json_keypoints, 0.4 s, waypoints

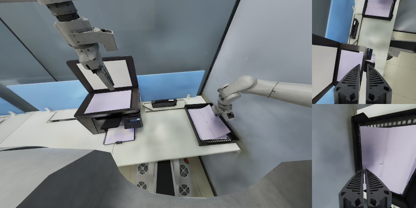R 367 -429 98, 30 -34 -89, -12 91 -39, 7. L 246 268 451, 16 -3 -99, -92 -36 -14, 24. Base. Head 3 45. Camera -112 28 687, 71 6 -70, 5 -100 -3
{"right": {"points": [330.2, -388.0, 204.9, 368.3, -441.5, 103.5, 365.0, -417.1, 93.0]}, "left": {"points": [227.1, 272.1, 569.9, 225.6, 260.1, 448.5, 266.3, 276.0, 454.4]}, "base": [0.0, 0.0, 0.000], "head": [0.057, 0.788]}

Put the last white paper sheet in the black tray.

{"right": {"points": [335.6, -404.8, 165.2, 370.0, -461.4, 64.7, 367.4, -443.7, 55.8]}, "left": {"points": [227.2, 272.0, 569.7, 225.3, 260.1, 448.2, 266.8, 276.3, 454.3]}, "head": [0.055, 0.786]}
